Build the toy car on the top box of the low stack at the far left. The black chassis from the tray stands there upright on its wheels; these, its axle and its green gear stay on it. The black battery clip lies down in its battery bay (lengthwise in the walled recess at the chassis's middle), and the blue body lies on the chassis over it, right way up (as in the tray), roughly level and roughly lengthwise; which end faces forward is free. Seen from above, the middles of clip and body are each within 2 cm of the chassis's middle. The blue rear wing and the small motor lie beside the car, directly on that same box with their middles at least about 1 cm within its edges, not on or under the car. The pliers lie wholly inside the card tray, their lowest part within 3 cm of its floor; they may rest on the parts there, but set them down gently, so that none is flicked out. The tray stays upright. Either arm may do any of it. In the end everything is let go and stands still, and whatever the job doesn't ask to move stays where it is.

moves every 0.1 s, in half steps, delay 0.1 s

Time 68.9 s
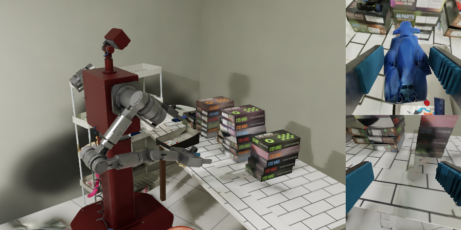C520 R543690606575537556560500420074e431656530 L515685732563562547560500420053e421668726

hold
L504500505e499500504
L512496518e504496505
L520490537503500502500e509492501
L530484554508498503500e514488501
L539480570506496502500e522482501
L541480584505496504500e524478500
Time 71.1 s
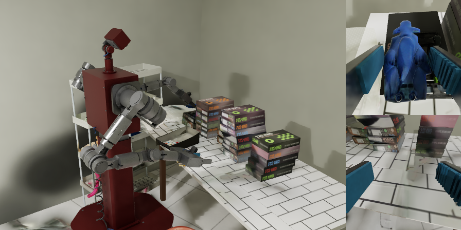C520 R543690606575537556560500420074e431656530 L541686796563569537547504412053e444637729

L519506487496508495500e509478501
L515502489498506496500e506486499
L507500493e503490502
Le502496501
hold
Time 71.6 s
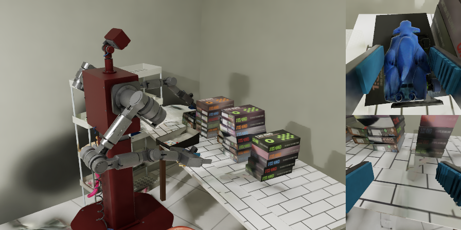C520 R543690606575537556560500420074e431656530 L545687794566568532543501410053e445632730

hold
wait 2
L505518494500502500500e500498503
L511550481500508500500e500496507
L512554477498510499500e500498507
L505526486e499498504
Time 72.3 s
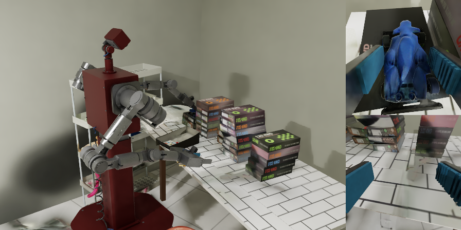C520 R543690606575537556560500420074e431656530 L547695790568568528537500407053e445632730

hold
hold
hold
hold
L500500500500500500514
L500500500500500500511
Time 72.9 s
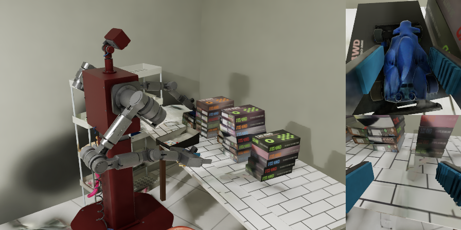C520 R543690606575537556560500420074e431656530 L547695790569567528538500407062e445632730

hold
hold
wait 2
L500474507e504490498
L496418522e511466495
L490380527e512450494
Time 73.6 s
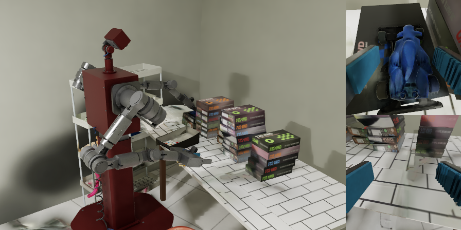C520 R543690606575537556560500420074e431656530 L546687793568568528538500407065e446629730

L492402519e510460493
L497458508e504482498
L498494499
L498500499
hold
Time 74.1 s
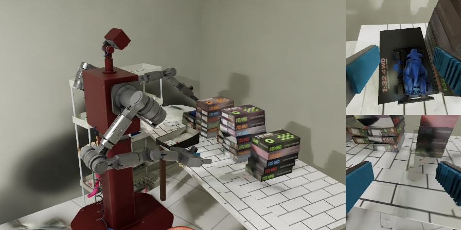C520 R543690606575537556560500420074e431656530 L545674795569567528538500407065e447623730

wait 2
L500502500e500502500
L496506502500498503500e498506499
L488510503501496506500e498514496
L482514504503494507500e497524493
L480520503504494508500e494530491
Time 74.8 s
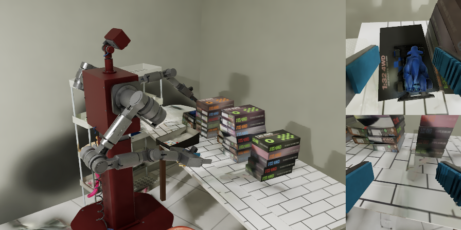C520 R543690606575537556560500420074e431656530 L543676795566569530540502409065e447627729

L478522499506492509500e493534490
L477520494506490509500e491540489
L478520486507492510500e488544489
L479520478507492510500e485546487
L481520469507492507500e482548484
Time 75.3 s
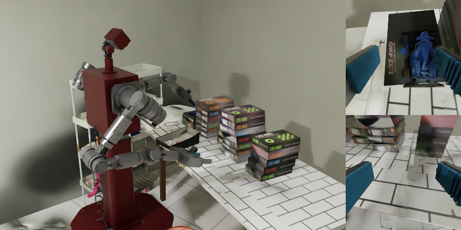C520 R543690606575537556560500420074e431656530 L537681793556572540548511413065e444637726

L483520456508492506500e478552482
L486518441508494506500e476554482
L488518427508496503500e473552483
L490520414507498500500e470554481
L488522403506498499500e468550479
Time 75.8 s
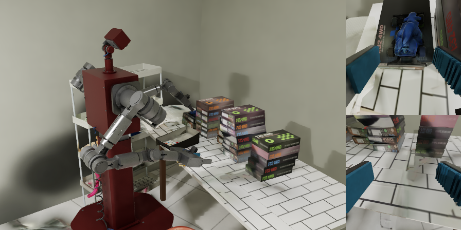C520 R543690606575537556560500420074e431656530 L533686776551571548553518417065e437651721

L487522392504500498500e465548480
L482522381501504496500e462548480
L477524375499506494500e461546479
L473526372497506493500e461540479
L467526375495504494500e462536480
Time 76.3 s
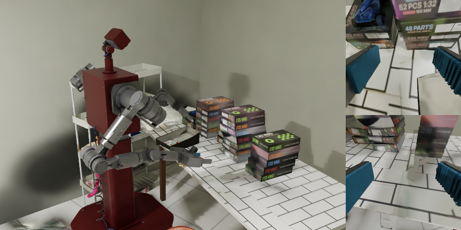C520 R543690606575537556560500420074e431656530 L527692745556568547553515416065e427663715

L463524377495506494500e464532484
L460522385492508494500e466530485
L458520394492508494500e468526487
L460516405492506494500e472520487
L462512419492506497500e478516489
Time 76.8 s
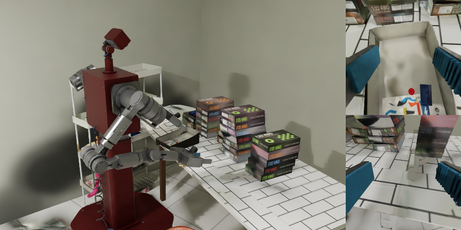C520 R543690606575537556560500420074e431656530 L516697713563568538548504413065e419671711

L467510437492504497500e481512492
L477508454494502498500e487508493
L486506475e494504495
L494502491e496502499
hold
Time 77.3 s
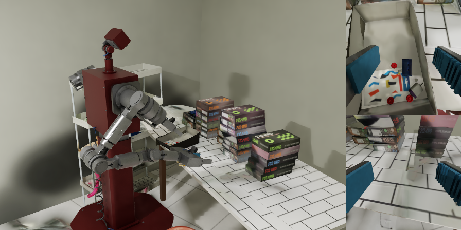C520 R543690606575537556560500420074e431656530 L511699705564568535548501412065e416673710

hold
hold
hold
L500498500500500500469
L500498500500500500469
L501498498500502500489
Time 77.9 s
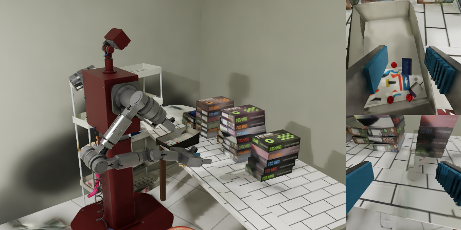C520 R543690606575537556560500420074e431656530 L511698705564569535548501412036e416673710

L500500500
hold
hold
hold
L507522500501498498500e494504501
L521572505503498492500e483512507
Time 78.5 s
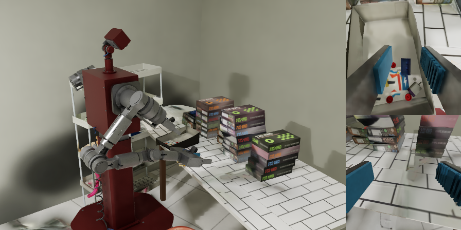C520 R543690606575537556560500420074e431656530 L513702704565567535548500412034e414674710

L524610508504500491500e472518515
L512596504504502495500e477514511
L502544501e490506503
L500506500
hold
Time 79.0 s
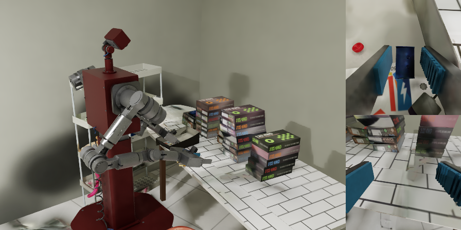C520 R543690606575537556560500420074e431656530 L515717705567564537547501412034e411676712

hold
hold
L499500502500502500495
L499500502500502500495
L500500500500500500493
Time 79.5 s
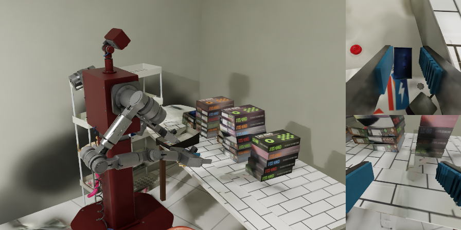C520 R543690606575537556560500420074e431656530 L515717705568564536547500412030e411676712

L500502500500500500493
L500500500500500500493
L500500500500500500493
L500500500500500500493
L500500500500500500493
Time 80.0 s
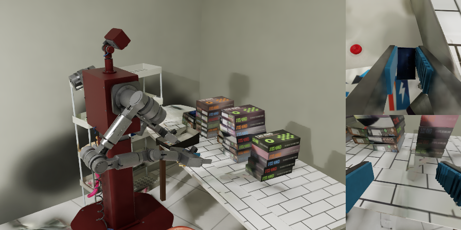C520 R543690606575537556560500420074e431656530 L515717705568564536547500412021e411676712

L500500500500500500495
L500500500500500500495
L500500500500500500506
hold
hold
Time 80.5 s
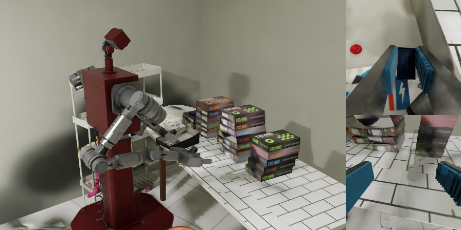C520 R543690606575537556560500420074e431656530 L515717705568564536547500412021e411676713

hold
L500488507e502500504
L495456521e504498515
L487426535500498500500e507496525
L481416540e507494527
L478426534e506496526
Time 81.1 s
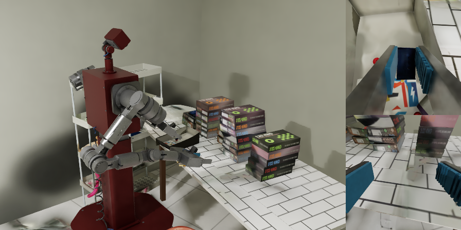C520 R543690606575537556560500420074e431656530 L513703711567564536547500412021e412675716

L483450520e504496518
L493482507e501498508
hold
hold
hold
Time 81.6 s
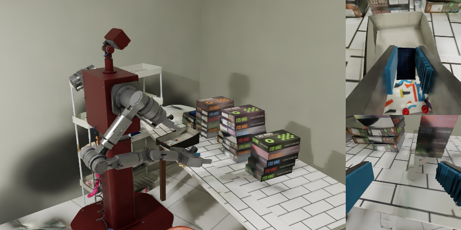C520 R543690606575537556560500420074e431656530 L511697714567564537548500412021e413674719

hold
L504500505e500500503
L511496515502500501500e504498505
L521492532504500501500e508494503
L531488547506498499500e512492504
L537486561507496500500e518488503
L541482576509496501500e522486504
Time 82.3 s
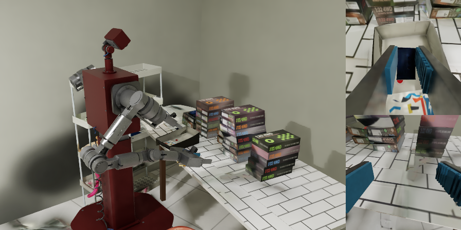C520 R543690606575537556560500420074e431656530 L518695727566563541549506413021e416672720

L545480589506494502500e526482504
L546478600506494502500e529478504
L544476610506494502500e530476507
L539476617506494502500e531474508
L534478621506494502500e534470507
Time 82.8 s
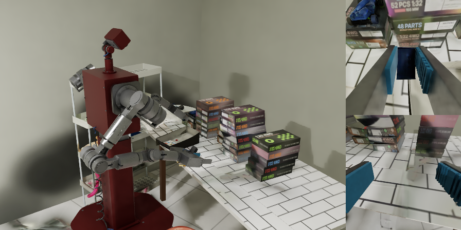C520 R543690606575537556560500420074e431656530 L529690753563562548552513416021e423667721

L528480621503494502500e536468508
L522482620e536464508
L516486618500496500500e535462510
L511490611e535460510
L506494601e535458510
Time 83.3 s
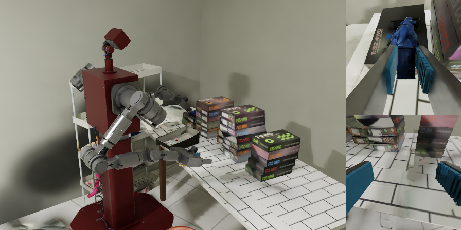C520 R543690606575537556560500420074e431656530 L534686784560562551554516417021e432658724

L505500590496498499500e532458511
L504504577495500496500e531456512
L505504565495502494500e525460510
L507506552495500494500e523458512
L506508539495502494500e522458511
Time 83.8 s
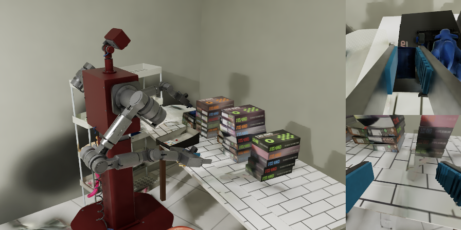C520 R543690606575537556560500420074e431656530 L536688805563561548553511416021e440646727

L509506529493504493500e519460508
L513506519494502491500e516464509
L515504511496502492500e513468507
L515502503496502492500e511470505
L514500501496502492500e509474504
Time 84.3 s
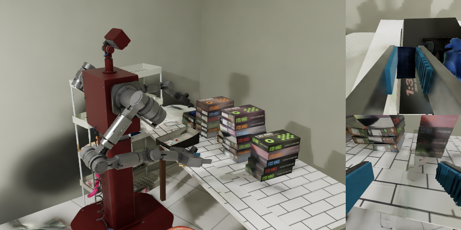C520 R543690606575537556560500420074e431656530 L539689808568559544551505414021e444637729

L514498498497502493500e506478505
L512498497497502493500e505484504
L511498495e503488502
L507498497e502494501
Le500498500
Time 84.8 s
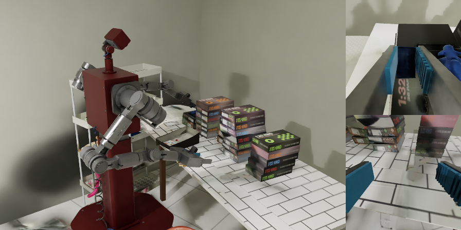C520 R543690606575537556560500420074e431656530 L543689807571557541550500413021e445633730

hold
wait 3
L499512502e498502506
L499540502498498503500e494504523
L497558500496498505500e490504535
L496548499e492502529
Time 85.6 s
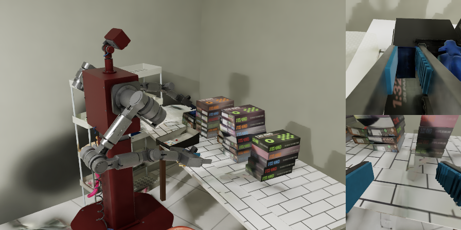C520 R543690606575537556560500420074e431656530 L543697806570559541550500413021e445633733

L497520500e495500514
hold
hold
hold
hold
L500500500499500502514
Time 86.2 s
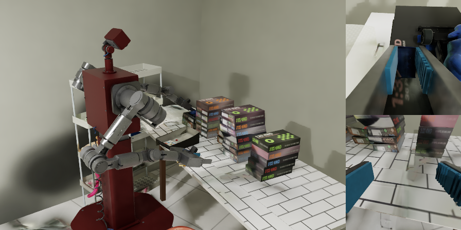C520 R543690606575537556560500420074e431656530 L542699806570559541550500413021e444633735

L500500500499500502512
hold
hold
hold
hold
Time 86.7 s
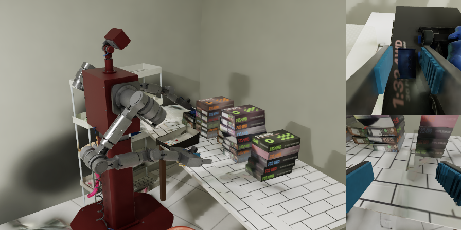C520 R543690606575537556560500420074e431656530 L542698806570559541550500414033e444632735

L502486501e502498497
L502456504e508490486
L505424504e512482477
L503408500e513480472
L498416496e511482471
L498442496e507488480
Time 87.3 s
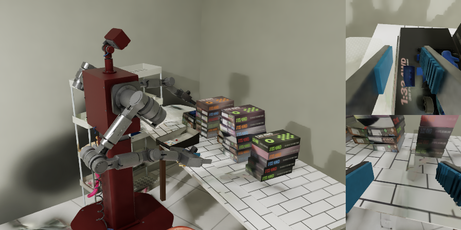C520 R543690606575537556560500420074e431656530 L542679808569559541551501414033e446630731

L501480496e503496492
hold
hold
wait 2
L496500502e500504497
L491504506502498501500e497510498
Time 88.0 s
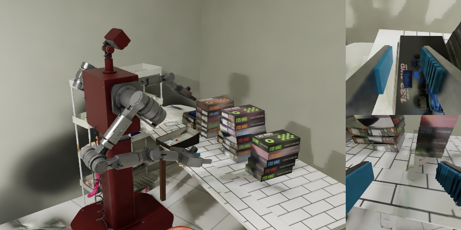C520 R543690606575537556560500420074e431656530 L542677807569559541551500414033e446629729

L485508511505498504500e495518496
L479510512507498507500e492526497
L475510514509496509500e490534497
L475510511511496508500e486542495
L473512503511498508500e482548494
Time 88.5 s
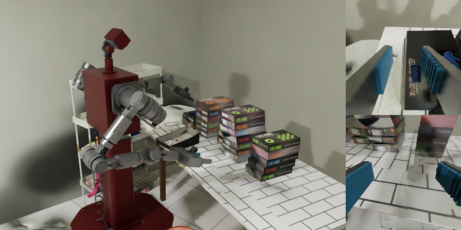C520 R543690606575537556560500420074e431656530 L537679810565560547553509416033e444637728

L476512492511500508500e477552494
L480512480511502508500e473556493
L487512463511504508500e469558492
L493512445513506507500e464560489
L496516423511512505500e459562485
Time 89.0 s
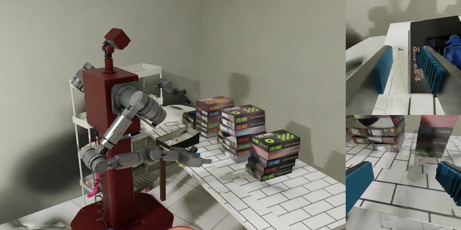C520 R543690606575537556560500420074e431656530 L532682803562559552550522416033e436652725

L498520403508514506500e454560484
L499526386505516504500e452558485
L495534366502520504500e448556483
L490538350499522504500e444552482
L482544337496524505500e442550481
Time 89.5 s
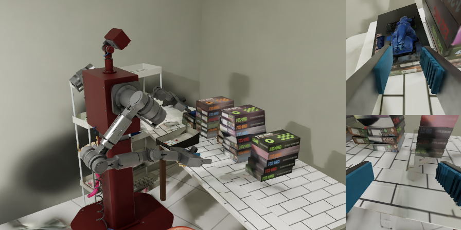C520 R543690606575537556560500420074e431656530 L530690766568560542533526409033e421668720

L470544333493524503500e442544481
L462544327490526503500e441540482
L452540330489526505500e446534483
L445538340488524506500e449528485
L441534352486522505500e453524486
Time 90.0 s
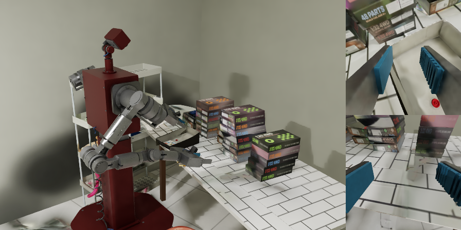C520 R543690606575537556560500420074e431656530 L519700725573565522513518403033e408677716

L441526369486520505500e458520487
L442520392488516506500e464514489
L451514413489514505500e471512492
L463510439493510503500e477508494
L479506465496506502500e487504498
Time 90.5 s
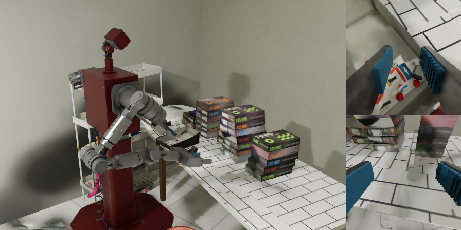C520 R543690606575537556560500420074e431656530 L506704698572569504498508400033e400681714

L492502487e497502500
hold
hold
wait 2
L498518503501498506500e503500492
L491552506500492517500e508496476
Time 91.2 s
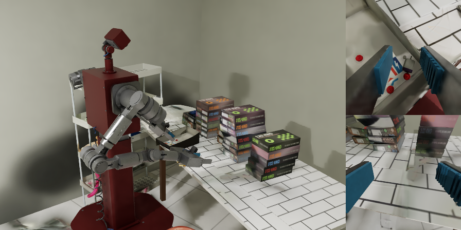C520 R543690606575537556560500420074e431656530 L504708697569572504499507400033e399681712

L489558505500492520500e509496474
L496526499500498510500e507498487
L500506500
hold
hold
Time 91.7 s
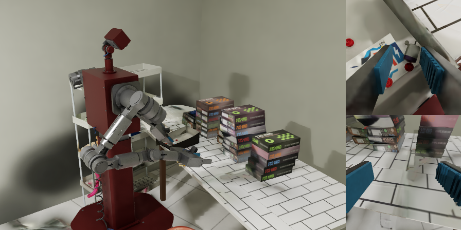C520 R543690606575537556560500420074e431656530 L503714698564577506500508400033e400681709

hold
L503504500
L506510499
L506510499
L504508498e492502477
L503508500e490502473
L503508500
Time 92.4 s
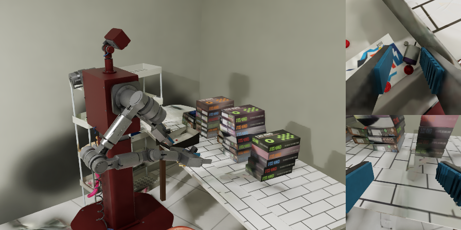C520 R543690606575537556560500420074e431656530 L504716697564577506500507400033e399681707

L503508502
L503506502
L502504501
L500502503e492502484
L501500506e493502483
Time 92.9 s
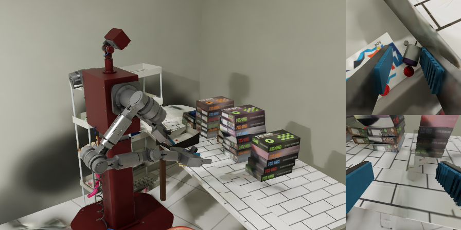C520 R543690606575537556560500420074e431656530 L504718698563577506500508400033e399681706

L501500506
L501500506
L501500506
L502500501
L504500498
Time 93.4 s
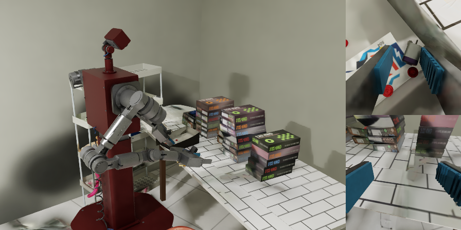C520 R543690606575537556560500420074e431656530 L505717699564577506500507400033e399681704

L506500499e498500486
L506500499e498500486
L504500498
L504498498
L504498498
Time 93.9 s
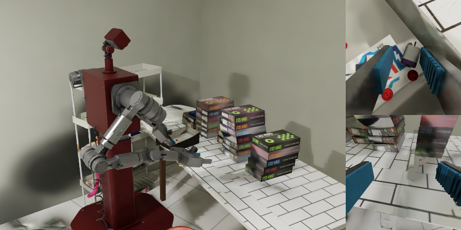C520 R543690606575537556560500420074e431656530 L506717698563577506500507400033e399681703

L506500499
hold
hold
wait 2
L500500500501500498495
L500500500501500498495
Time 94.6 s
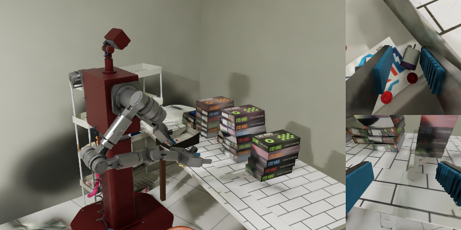C520 R543690606575537556560500420074e431656530 L507717699564577506500508400029e400680703

L499500502500500500493
L500500500500500500493
L498500499500500500493
L500500500500500500493
L500500500500500500493
